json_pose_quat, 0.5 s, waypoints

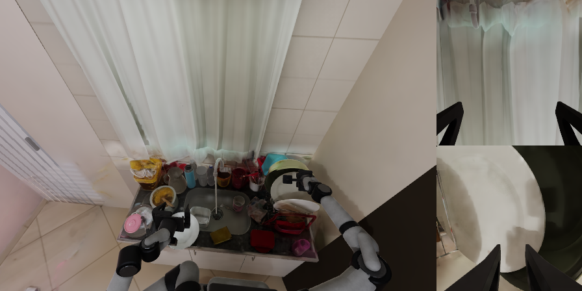R 547 -324 403, 58 0 -82, 82 0 58, 24. L 274 250 555, 94 -2 -35, 1 100 -1, 89. Camera -64 71 1277, 68 4 -73, 8 -100 2
{"right": {"position": [0.547, -0.324, 0.403], "rotation": [0.214, 0.672, 0.675, 0.215], "gripper": 0.024}, "left": {"position": [0.274, 0.250, 0.555], "rotation": [0.569, 0.002, 0.823, -0.009], "gripper": 0.089}}

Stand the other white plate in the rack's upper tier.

{"right": {"position": [0.513, -0.280, 0.432], "rotation": [0.174, 0.701, 0.662, 0.202]}}
